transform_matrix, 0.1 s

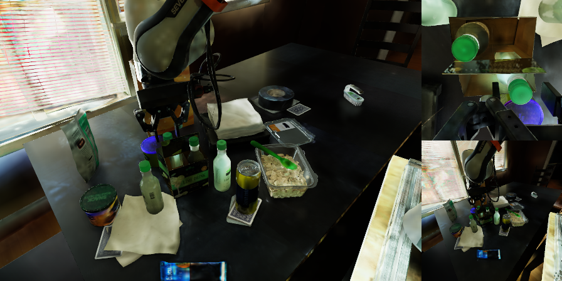R 625 132 164, 0 0 -100, 50 87 0, 52. Camera 178 490 560, 51 -62 -60, -79 -61 -4
matrix: -0.868 0.497 0.001 0.625 0.497 0.868 0.001 0.132 0.000 0.002 -1.000 0.164; gripper: 0.052

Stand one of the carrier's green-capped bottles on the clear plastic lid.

matrix: -0.868 0.497 0.002 0.624 0.497 0.868 -0.006 0.131 -0.005 -0.004 -1.000 0.156
